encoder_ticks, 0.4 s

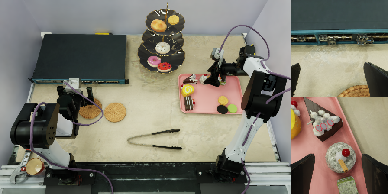R joints -16 121 87 -43 -56 -76, 445 -305 59, 34 77 -54, 92 -40 1, 66. L joints -1 97 14 70 0 2, 369 299 53, 97 -2 -23, -2 -100 -3, 88. Camera -147 16 954, 47 -2 -88, -2 -100 1
1871,3426,3038,1561,1408,1184,66,2041,3146,2204,2844,2050,2074,88

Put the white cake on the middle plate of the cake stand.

1874,3461,3036,1577,1413,1178,58,2041,3146,2204,2844,2050,2074,88
